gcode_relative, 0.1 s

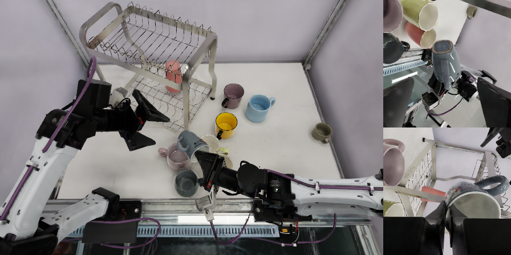R 129 -3 223, 40 90 -18, 1 20 98, 5. L 178 113 306, 36 -69 -63, 35 -53 78, 90. Camera -126 2 848, 50 2 -87, 0 -100 -2

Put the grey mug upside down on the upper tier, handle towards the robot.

T1 G91 G1 X-0.9 Y1.2 Z-0.1 A-0.1 B-0.5 C0.4 S0.0
T2 G91 G1 X-1.5 Y-0.4 Z2.4 A-0.4 B0.5 C-0.1 S90.8
